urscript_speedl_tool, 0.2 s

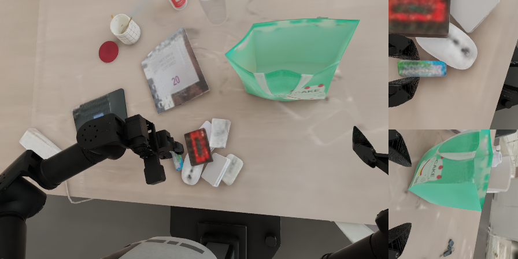R 242 634 78, -30 57 77, 93 -1 37, 92. L -294 835 -10, 8 97 -24, -95 0 -30, 27. Camera 851, -26 96 9, 97 26 0

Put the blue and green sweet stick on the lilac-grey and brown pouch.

speedl(in_tool([0.000, 0.000, 0.000, 0.00, 0.00, 0.00]), a=5) # right
rq_move(0) # right
speedl(in_tool([0.038, 0.000, -0.139, -0.02, 0.00, 0.00]), a=5) # left
rq_move(255) # left
